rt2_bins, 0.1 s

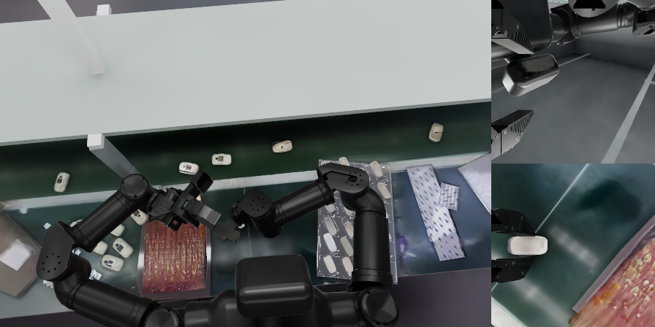R 311 35 27, 0 -1 -100, 77 63 0, 32. L 198 71 504, -50 -71 50, 30 39 87, 95. Camera 77 42 1265, 35 -2 -94, -9 -100 -1

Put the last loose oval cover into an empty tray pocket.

0 128 128 132 128 128 128 200 128 128 128 128 128 128 31
